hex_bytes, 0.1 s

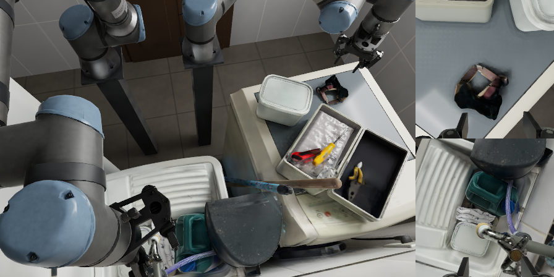R -137 554 5, 4 100 -6, 51 -7 -86, 60. L 474 702 575, 0 100 0, -83 0 56, 63. Camera 1122, 0 92 40, 100 0 0

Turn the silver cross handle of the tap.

8037FC805800800800510800800800800800800462
